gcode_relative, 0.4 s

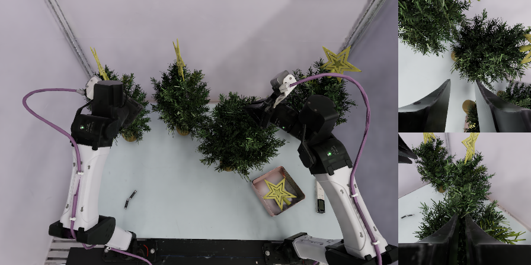R 339 -97 479, 67 74 -4, 74 -67 2, 10. L 376 257 412, 82 13 -56, 49 -66 57, 37. Camera -82 33 980, 55 2 -84, 2 -100 -1

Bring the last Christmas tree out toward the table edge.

T1 G91 G1 X-10.6 Y32.9 Z-2.7 A0.1 B-0.1 C4.4 S0.0
T2 G91 G1 X-0.3 Y0.7 Z-0.1 A0.0 B0.0 C0.0 S37.4
